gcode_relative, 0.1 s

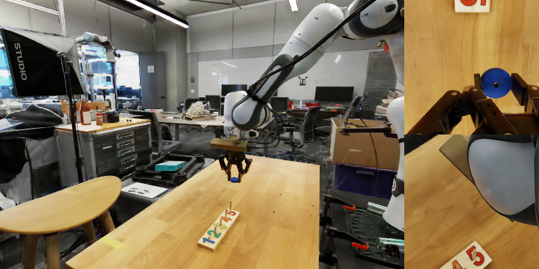R 554 47 101, -3 2 -100, 100 1 -3, 38. Camera 264 823 453, 48 -85 -20, -87 -49 0

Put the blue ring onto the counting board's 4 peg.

G91 G1 X-2.9 Y12.8 Z0.6 A0.0 B0.0 C0.0 S0.4
